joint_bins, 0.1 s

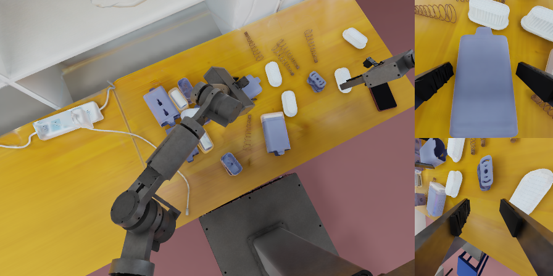R joints 108 -55 -73 -103 54 110 12, 425 -399 88, 20 49 -85, 17 -87 -46, 44. L joints 29 97 -17 -37 -68 49 23, 562 -92 35, 12 -61 -78, -98 -21 2, 95. Camera 303 173 868, 18 -9 -98, -41 -91 1

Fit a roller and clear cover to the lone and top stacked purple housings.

132 126 124 127 124 129 130 115 127 118 126 108 135 138 110 248
